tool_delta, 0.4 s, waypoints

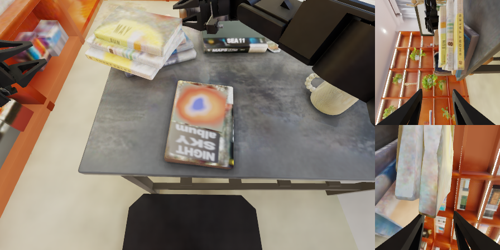R -23 273 506, -97 23 0, -23 -97 0, 41. L -348 259 320, 79 5 62, -4 100 -3, 42. Base. Camera 387, 0 88 47, 100 0 0

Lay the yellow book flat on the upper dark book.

R504499504500501500501 L500500500500500500501 B500500500
